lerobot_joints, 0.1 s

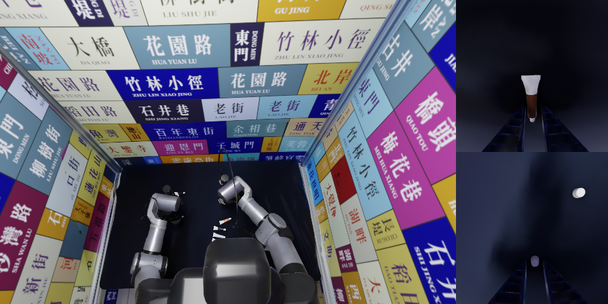R joints -66 -5 39 -41 -37 75 -74, 462 -24 13, 16 7 -98, 39 -92 0, 23. L joints -29 24 -5 -83 28 98 -24, 384 260 12, 1 0 -100, 98 21 1, 21. Camera 45 -12 1314, 49 -1 -87, -3 -100 -1
{"right_j1.pos": -65.6, "right_j2.pos": -5.2, "right_j3.pos": 38.7, "right_j4.pos": -41.4, "right_j5.pos": -37.1, "right_j6.pos": 75.2, "right_j7.pos": -73.8, "right_grip.pos": 22, "left_j1.pos": -29.2, "left_j2.pos": 24.2, "left_j3.pos": -5.1, "left_j4.pos": -82.6, "left_j5.pos": 28.0, "left_j6.pos": 98.0, "left_j7.pos": -24.5, "left_grip.pos": 21}

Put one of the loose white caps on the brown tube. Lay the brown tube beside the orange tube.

{"right_j1.pos": -65.6, "right_j2.pos": -5.2, "right_j3.pos": 38.6, "right_j4.pos": -41.4, "right_j5.pos": -37.0, "right_j6.pos": 75.2, "right_j7.pos": -73.8, "right_grip.pos": 3, "left_j1.pos": -29.1, "left_j2.pos": 24.2, "left_j3.pos": -5.1, "left_j4.pos": -82.9, "left_j5.pos": 28.0, "left_j6.pos": 98.1, "left_j7.pos": -24.5, "left_grip.pos": 20}
